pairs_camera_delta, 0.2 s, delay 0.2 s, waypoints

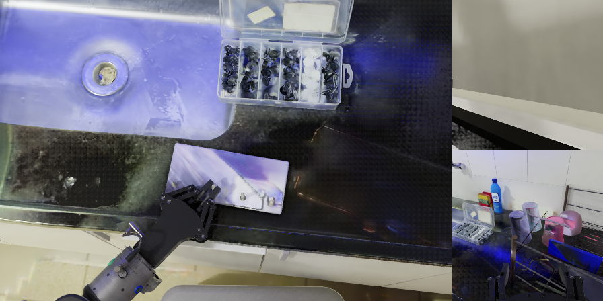R 473 75 606, -30 -80 51, 95 -32 7, 70. L -22 58 845, 69 -69 24, -73 -65 21, 7. Camera 861, -4 -27 -96

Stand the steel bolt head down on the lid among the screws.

L: position x=+0 y=+1 z=+2 rotation rx=-0.2 ry=+0.0 rz=+0.0 grip=-3
